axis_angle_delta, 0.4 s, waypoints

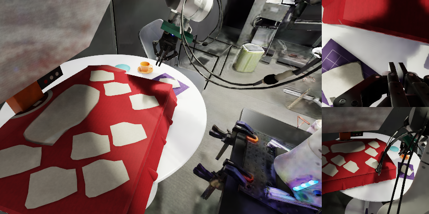R 641 -177 153, 19 35 -92, 87 36 32, 6. Camera 327 446 526, 29 -67 -69, -87 -48 10

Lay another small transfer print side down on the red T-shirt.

position: 0.6 -3.6 -7.2; rotation: -0.76 0.01 0.65 21.7; gripper: 0.4
